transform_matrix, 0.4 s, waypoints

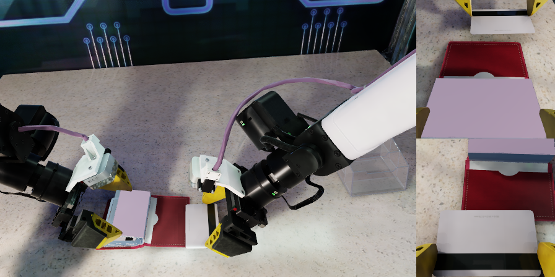R 205 -14 31, -1 71 -70, 100 0 -1, 84. L 236 134 37, -6 -80 -60, -100 6 3, 91. Camera -125 -4 495, 75 -3 -66, -7 -100 -4
right matrix: 0.011 1.000 -0.008 0.205 0.702 -0.002 0.712 -0.014 0.712 -0.013 -0.702 0.031; gripper: 0.084
left matrix: -0.013 -0.998 -0.060 0.236 -0.602 0.056 -0.796 0.134 0.798 0.025 -0.602 0.037; gripper: 0.091

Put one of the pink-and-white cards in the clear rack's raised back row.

right matrix: 0.148 0.989 -0.012 0.197 0.762 -0.106 0.639 -0.034 0.631 -0.104 -0.769 0.035; gripper: 0.081
left matrix: -0.011 -0.998 -0.060 0.236 -0.602 0.055 -0.797 0.134 0.798 0.027 -0.602 0.038; gripper: 0.088
